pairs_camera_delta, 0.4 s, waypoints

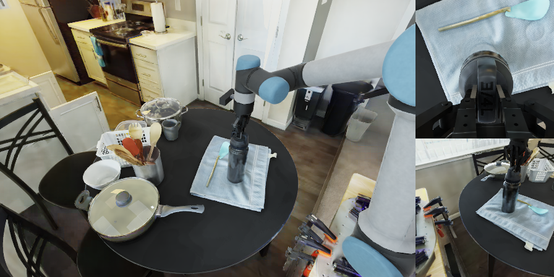R 133 -24 881, 1 76 64, 55 -54 63, 18. Camera 826, -1 -77 -64

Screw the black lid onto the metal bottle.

position x=+0 y=-1 z=-1 rotation rx=-0.1 ry=-4.4 rz=-3.6 grip=-18
